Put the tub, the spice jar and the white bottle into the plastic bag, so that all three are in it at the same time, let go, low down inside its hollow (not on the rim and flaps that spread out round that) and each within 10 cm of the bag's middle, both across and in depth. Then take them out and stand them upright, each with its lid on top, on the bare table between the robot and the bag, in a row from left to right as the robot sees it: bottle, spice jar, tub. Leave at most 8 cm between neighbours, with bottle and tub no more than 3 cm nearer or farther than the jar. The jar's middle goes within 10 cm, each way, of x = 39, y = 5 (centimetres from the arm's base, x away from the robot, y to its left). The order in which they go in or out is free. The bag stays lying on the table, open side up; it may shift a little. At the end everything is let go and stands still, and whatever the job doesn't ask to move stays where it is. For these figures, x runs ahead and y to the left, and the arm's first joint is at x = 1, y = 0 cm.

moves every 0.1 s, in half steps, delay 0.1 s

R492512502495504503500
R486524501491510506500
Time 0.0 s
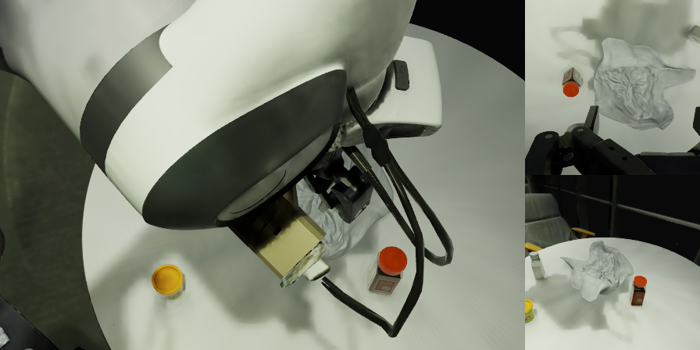C559 R507612320500597523429484569084e422532222

R470548504482518514500
R456568505475526519500
R450580506470530525500
R450584506468532525500
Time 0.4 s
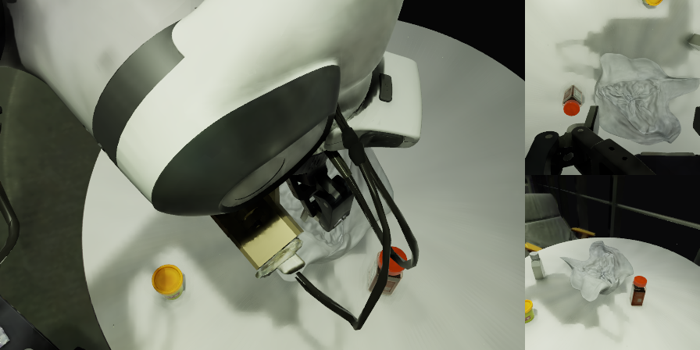C559 R502619320494599516436484575084e424532225

R466562505475524519500
R467558507478524521500
R463558510477526525500
R468542511482522522500
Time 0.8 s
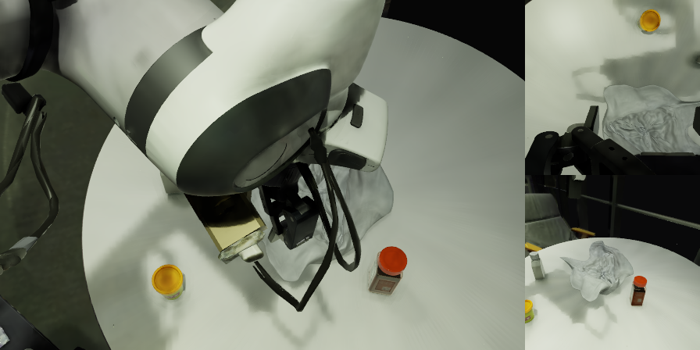C559 R496631320485599504448489585084e428532232

R463548518483524524495
R455554522481528528495
R461544520485524526495
R458550523485524528500
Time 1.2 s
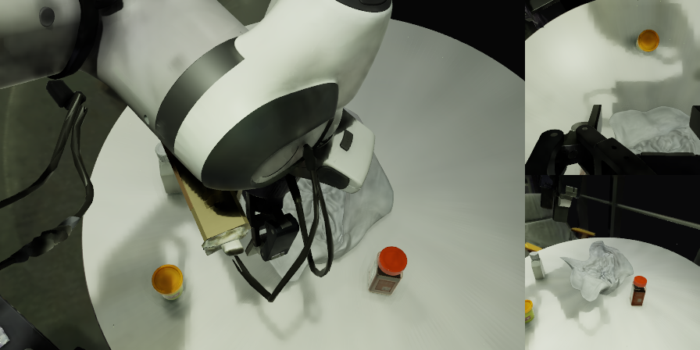C559 R490640320474596496459492591079e433533239

R454556524484526532500
R460544523487524527500
R458552523488524529500
R454556524487528533500
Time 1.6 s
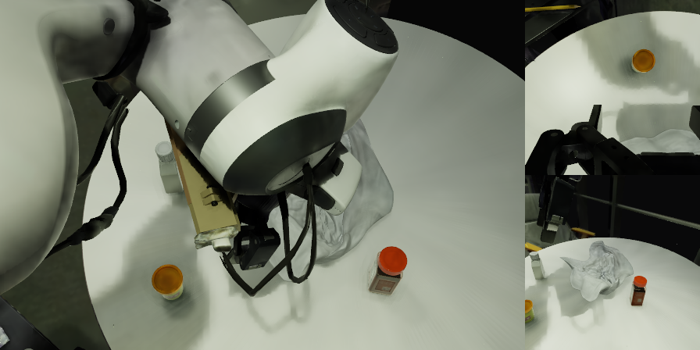C559 R484650321461592493470495595079e439534246

R461546520490524529500
R465554520490524529495
R465560520490524531495
R465562520490524531500
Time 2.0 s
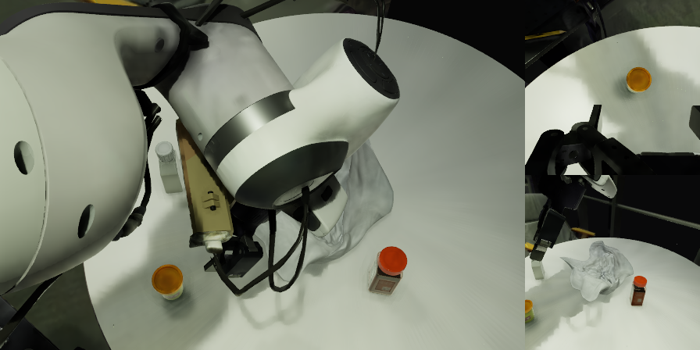C559 R478659322449585492480497598076e444537253

R469572519492522528500
R475578517493520526500
R477582519495518524500
R488562519497514517500
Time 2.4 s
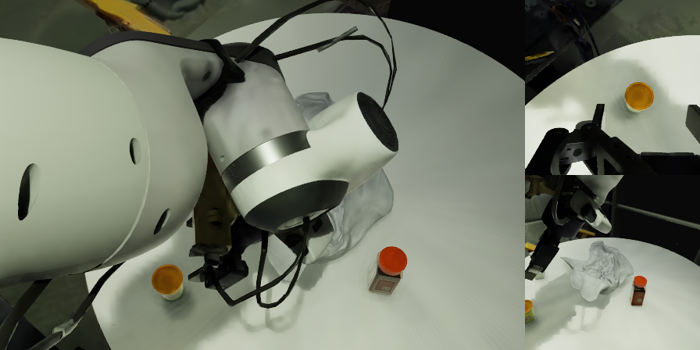C559 R472671323437578493490500599074e451542260

R492566520501512514500
R494566522504510511500
R494566522506508511500
R496556519506506509500
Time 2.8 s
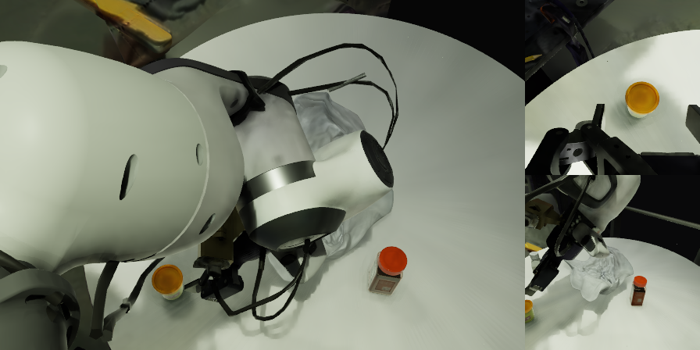C559 R470682323432573495495502600074e456547267

R498548519506506507500
R500540520505504505500
R500532520505504505500
R500526520505504505500
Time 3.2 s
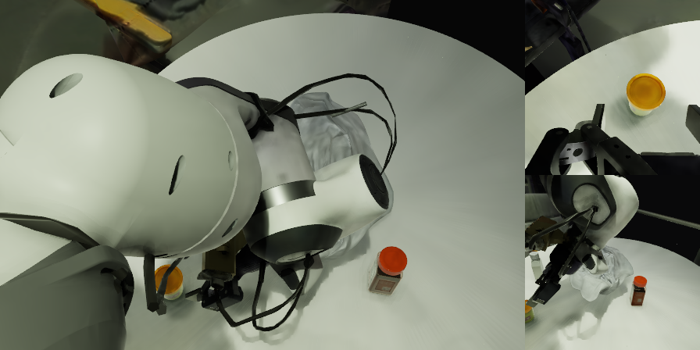C559 R470690323431572495496503600074e460551271

R500522518507504505500
R500518518507504503500
R500516518507504503495
R500516518507504503495
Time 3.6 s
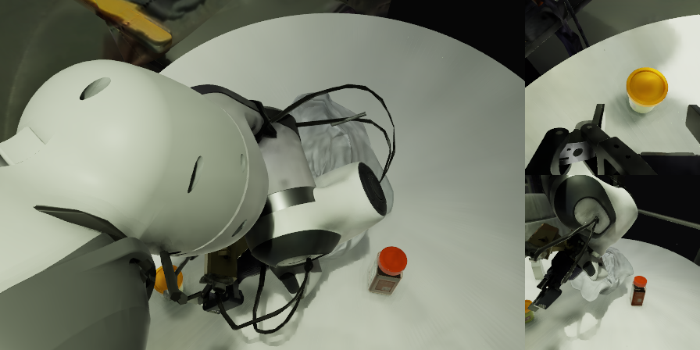C559 R470694323430571495496503600074e462554273

R500516518507504503495
R500512518507504503500
R499508516507504503500
R499502516507504503500
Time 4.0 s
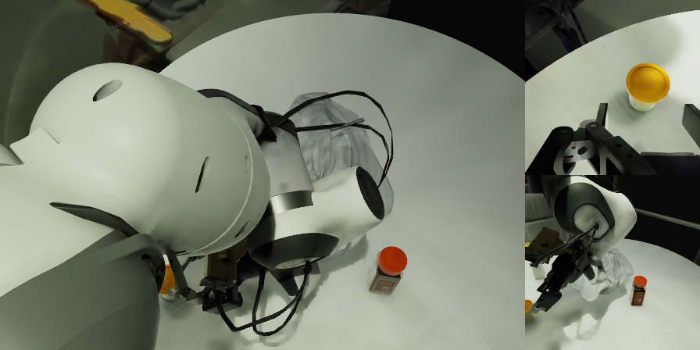C559 R470697323430572495497503600069e463555274

R499498516507504503500
R500498518507502503500
R500498518507502503500
R501498514505502503500
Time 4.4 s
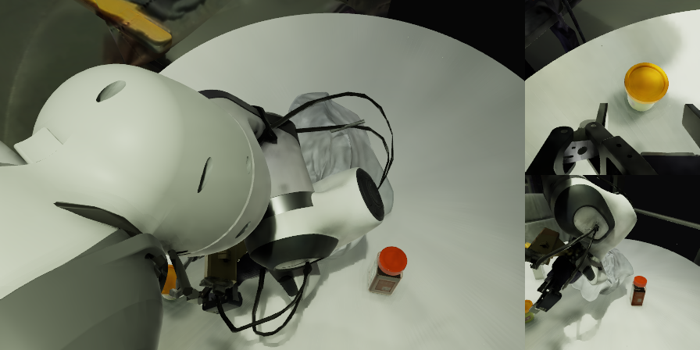C559 R470697324430571496497502600069e463555274

R502500508
hold
hold
hold
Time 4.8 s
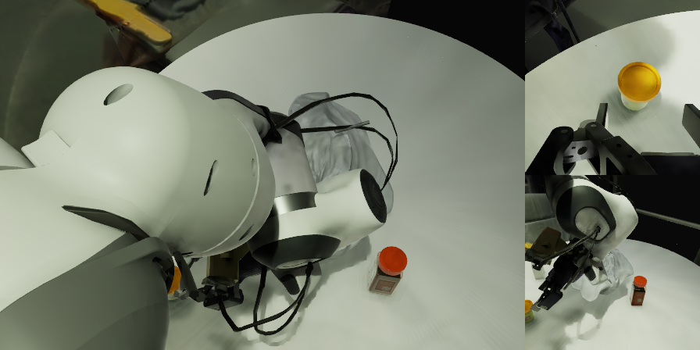C559 R470697326429571498498500600069e464556274

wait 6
R489512498
R481528498
R471544498
R467556497
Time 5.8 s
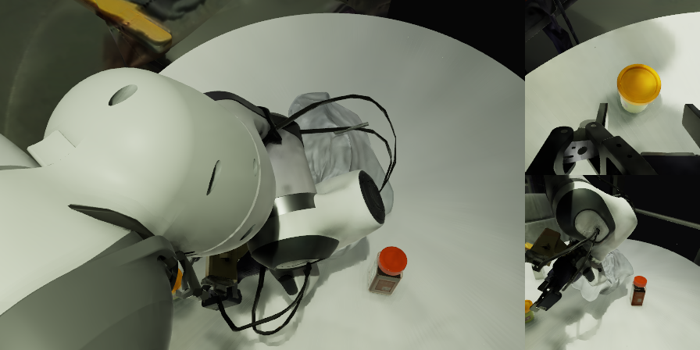C559 R469698326428570498498500600069e464557275

R466558495
R474542493
R478534492
R482526493
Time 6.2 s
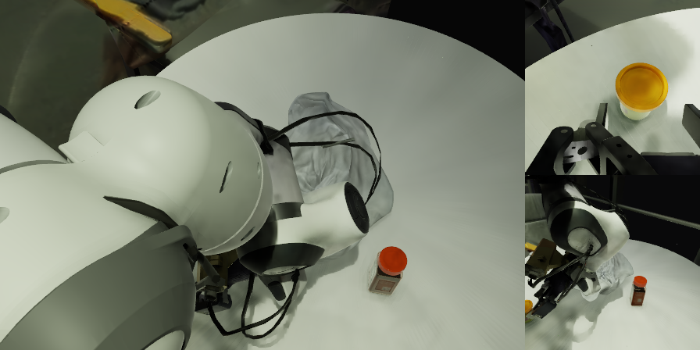C559 R465705326428569498498500600069e466560278

R482524493
R482524492
R482524492
R483522489
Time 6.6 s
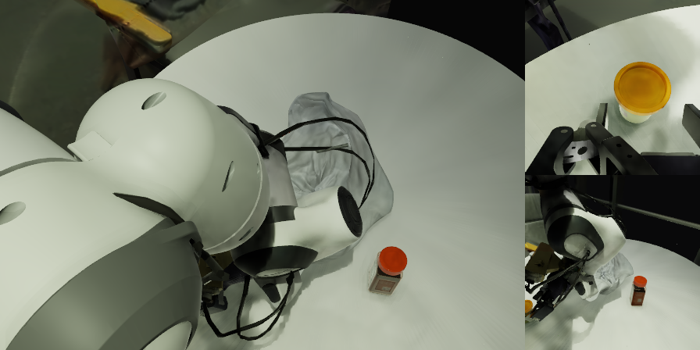C559 R463708327428569498498500600069e466562279

R484522491
R484522491
R486516491
R490512490
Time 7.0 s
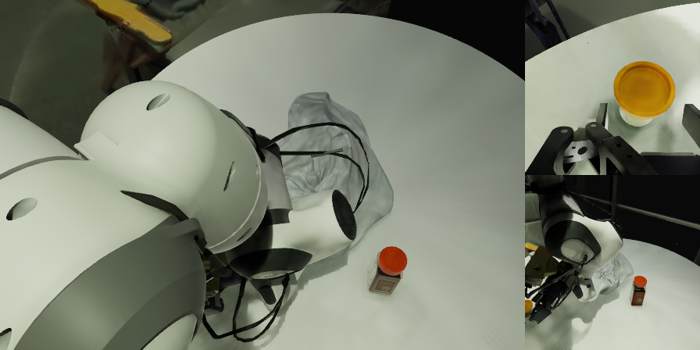C559 R461710327428569498498500600069e467563280

R492508489
R494506489
R494506489
R494506489
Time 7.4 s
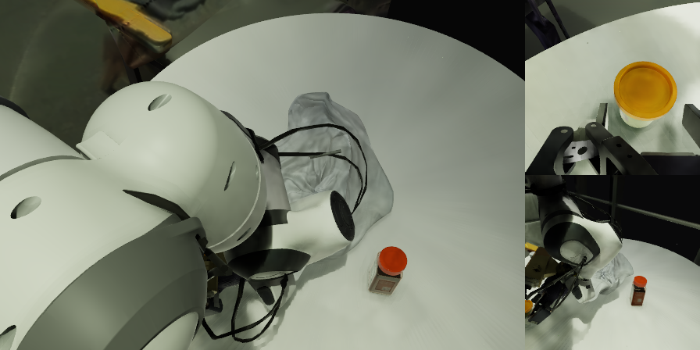C559 R461710326428569498498500600069e467563280

R494504491
R494500493
R497496496500500498460
R502492498500500498460
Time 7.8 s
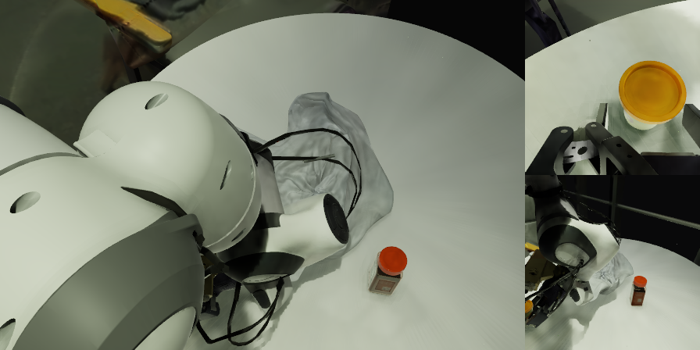C559 R460712325429570498498501600068e466563281

R504492499500500500460
R504492499500500500460
R502492498500500500460
R500494498500500500460
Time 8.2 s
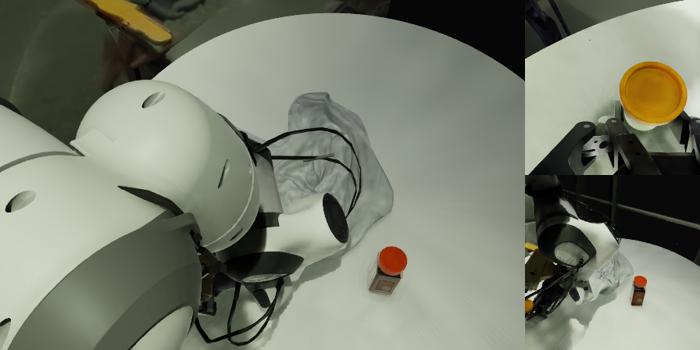C559 R460712326429571498498500600042e466563280

R498496498500500500460
hold
hold
hold
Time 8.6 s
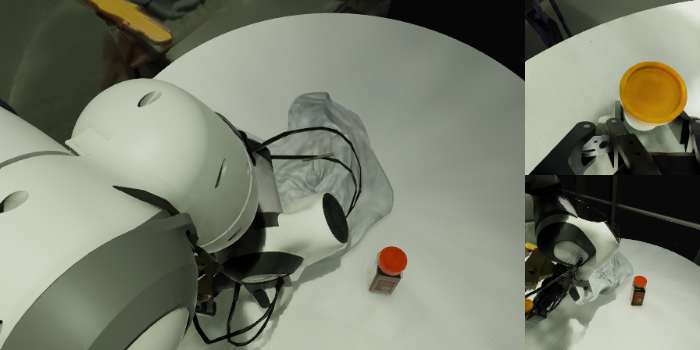C559 R460711325429571498498500600042e465562280

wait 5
R502482502
R505462503
R520428518500504500490
R533400532500506500490
R558394551498512500490
R578398570496516501490
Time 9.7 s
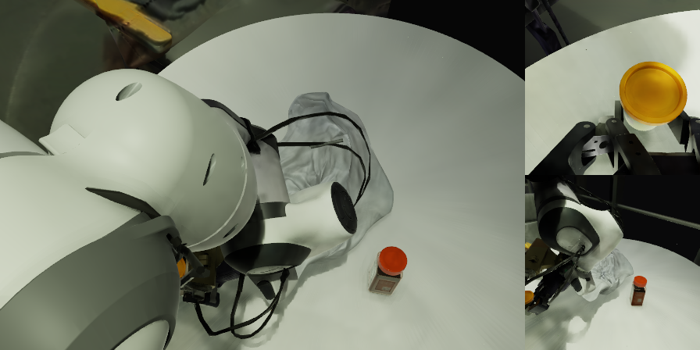C559 R463703328429570501499498600042e463558277

R585424574494516501490
R587450574494514501490
R584472568494514501490
R561494547493510504490
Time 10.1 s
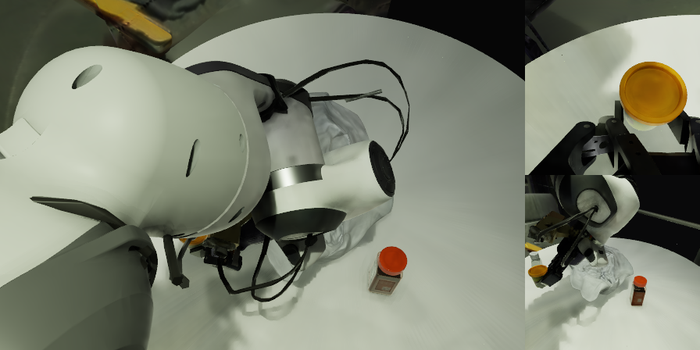C559 R473688339430571507507497600042e462555274

R563504548493510504490
R568508553493512504490
R579506565493514504490
R564508554493510506490
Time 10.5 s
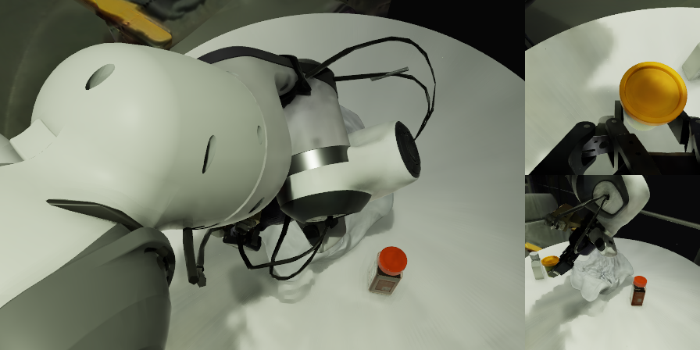C559 R481685345431572511512497599042e464557275

R567510557493512506490
R572514561493512506490
R580514571495514505490
R565516556495512505490
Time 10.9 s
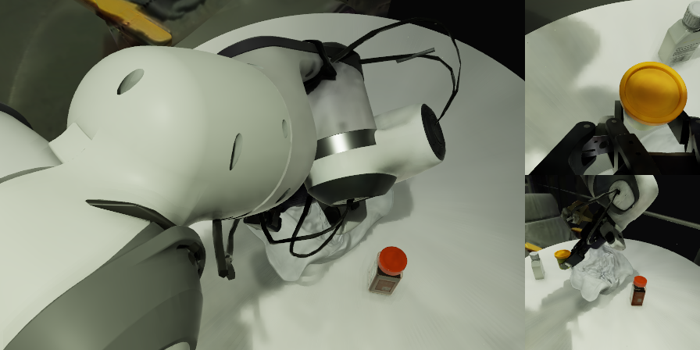C559 R489683353432572513517498599042e467561278

R567524557495512505490
R572532559495514505490
R579538567495516507490
R582554569495516507490
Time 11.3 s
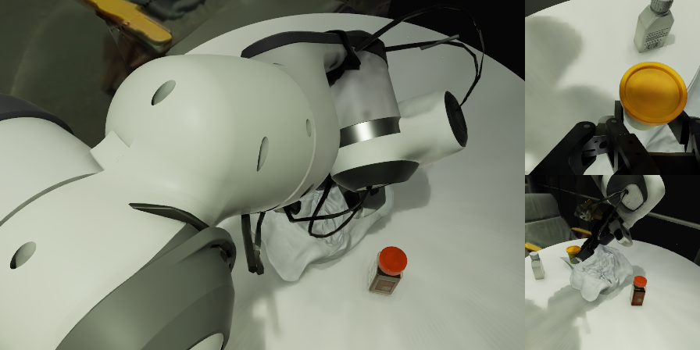C559 R497684361433572517522497597042e471568280

R581570567495514507490
R577582564495514507490
R562594552495512507490
R549594541495510507490
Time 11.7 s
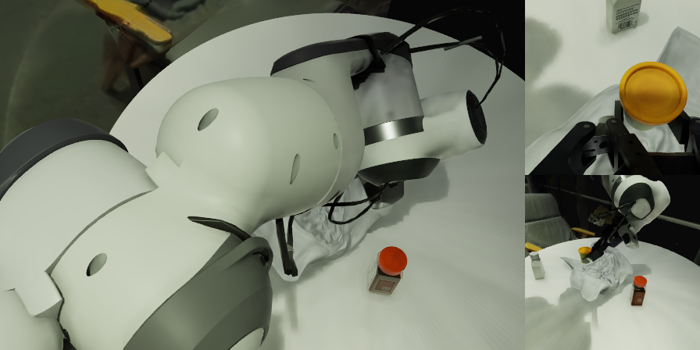C559 R507690369434572521528497596042e477579284

R539586531495508505490
R530568524495506505490
R524556517497506507490
R519546512497506507490
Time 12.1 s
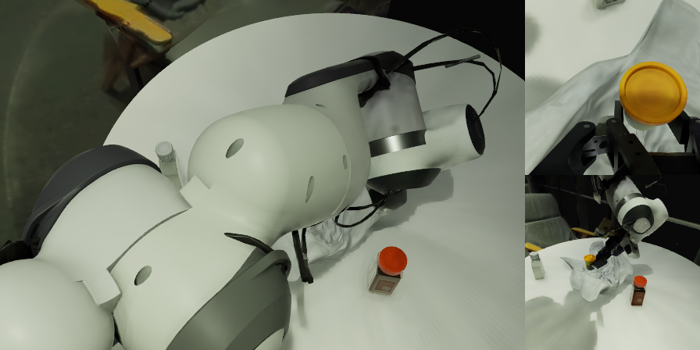C559 R511701373434572522529498596042e480591287

R516542509497506507490
R516540507497506507490
R513536505497506507490
R513536505497506507490
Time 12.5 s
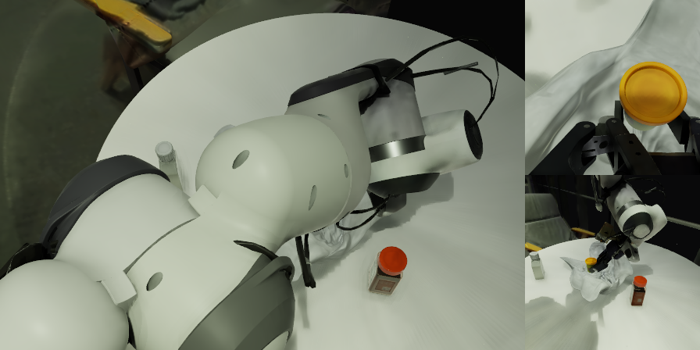C559 R512705374434572522529498596042e481596288

R511534504497506507490
R511530504497506507490
R511530504497506507490
R511528504497506505490
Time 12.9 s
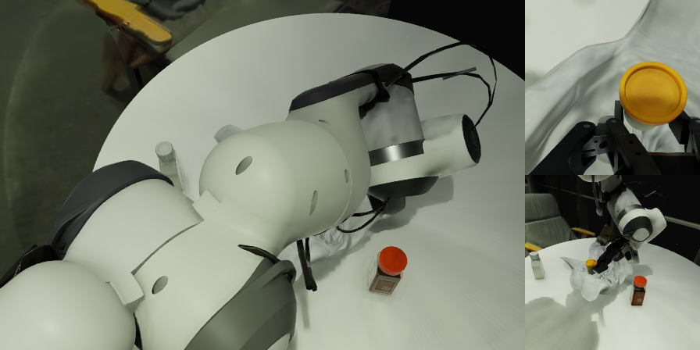C559 R512707374434572522530498596042e481598288

R511526502497506505490
R511522502497506505490
R511520502497506505490
R511520502497506505490
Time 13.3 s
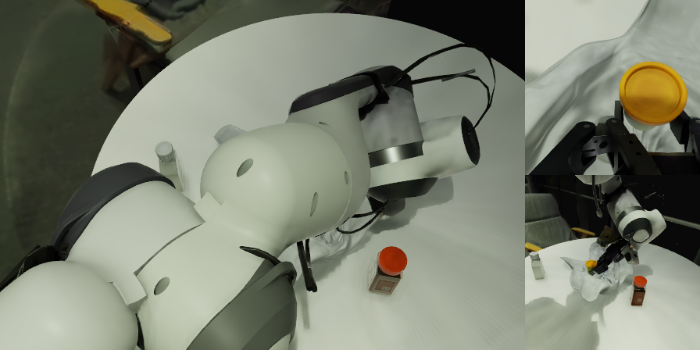C559 R512708374434572522529498596042e481599289

R511520502497506505490
R511518502497504505490
R511512502
R509504502
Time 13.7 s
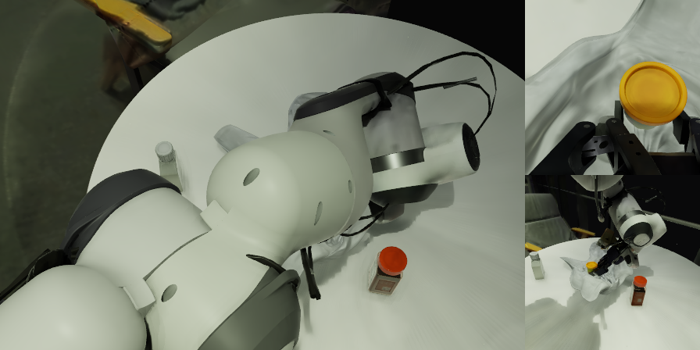C559 R512711374433570523532500595042e482602288

R505498503
R502494500
R498496498
R497498495
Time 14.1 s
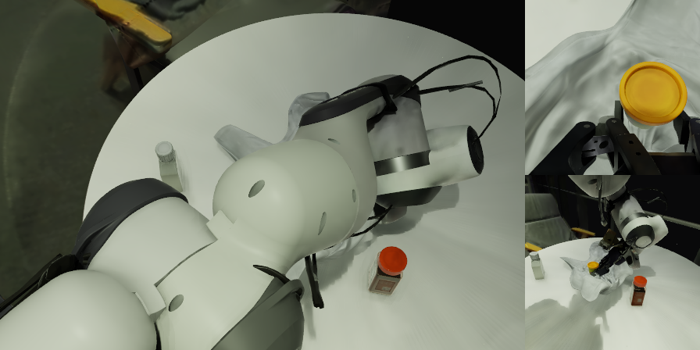C559 R514711375432570524533500594042e483605288

R496500493
R496500493
R497500495
R497498496
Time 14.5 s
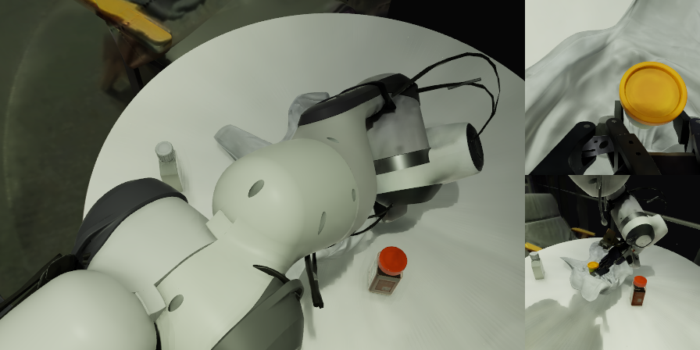C559 R514711375433570523532500595042e483605288

R497498496
R497498496
R497498496
R499498496
R499498496
R499498496500502500527
R499498496500502500527
